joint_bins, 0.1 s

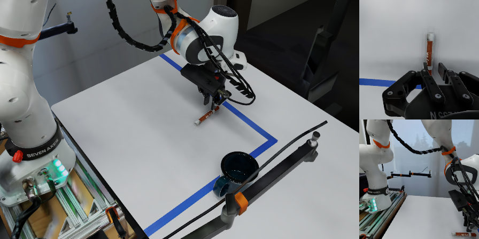R joints -19 27 8 -128 -5 153 -14, 526 -95 59, -3 3 -100, -11 99 3, 30. Camera -35 -633 804, 42 54 -73, 78 -62 0

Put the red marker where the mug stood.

128 128 128 129 129 126 128 86
